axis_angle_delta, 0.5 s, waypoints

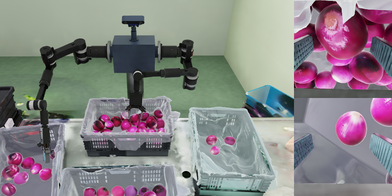R 767 -516 117, 59 6 -80, -68 -49 -54, 82. L 356 9 123, 20 -5 -98, 13 99 -3, 82. Base. Camera 1845 90 1321, -83 0 -56, 0 100 0

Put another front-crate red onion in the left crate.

right position: -4.1 -0.7 12.2; rotation: -0.79 -0.30 0.53 0.1; gripper: 8.4
left position: 0.1 -0.3 -1.1; rotation: -0.96 0.13 -0.26 0.3; gripper: 6.2
